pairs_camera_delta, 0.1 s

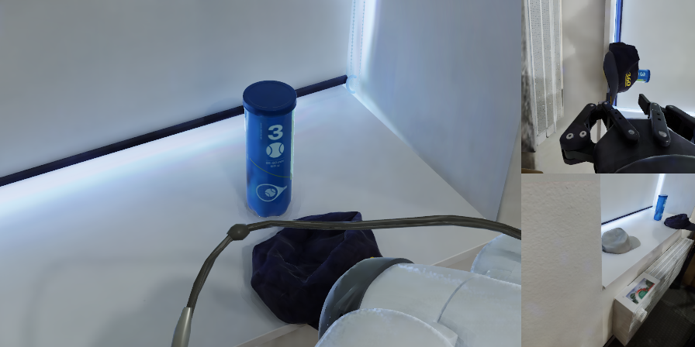R 231 206 1119, -65 -42 63, -5 -81 -59, 57. Camera 919, 0 -77 -64

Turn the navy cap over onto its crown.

position x=-22 y=-8 z=+35 rotation rx=+4.6 ry=-2.4 rz=+2.8 grip=-1
